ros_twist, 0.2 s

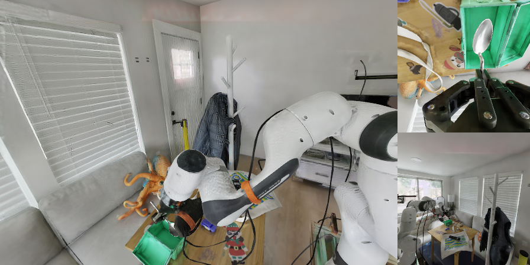R 621 286 121, 49 -6 -87, 11 99 0, 7. Camera 256 576 618, 50 -78 -36, -85 -52 -6

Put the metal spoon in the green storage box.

twist: {linear: {x: -0.001, y: 0.002, z: -0.004}, angular: {x: 0.00, y: 0.00, z: 0.00}}
gripper: {position: 0.000}
